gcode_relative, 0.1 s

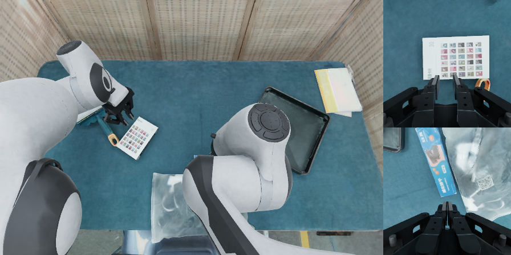R 403 -80 215, 9 17 -98, -96 28 -4, 1. L 563 227 88, -16 -23 -96, -86 50 2, 22. Camera 226 -19 863, 37 1 -93, 4 -100 1

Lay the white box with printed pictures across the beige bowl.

T1 G91 G1 X1.9 Y5.9 Z-3.9 A0.4 B0.0 C-0.2 S0.0
T2 G91 G1 X-0.2 Y3.9 Z-2.0 A0.2 B0.2 C0.1 S22.2
